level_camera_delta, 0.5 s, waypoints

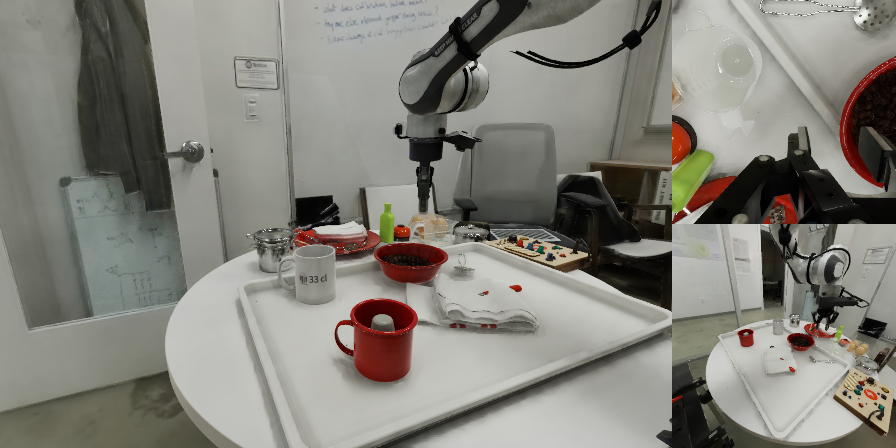R 209 178 822, 2 100 5, -27 6 -96, 38. Camera 327, -1 26 97, 100 2 0

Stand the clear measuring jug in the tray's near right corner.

R557509562502490500499
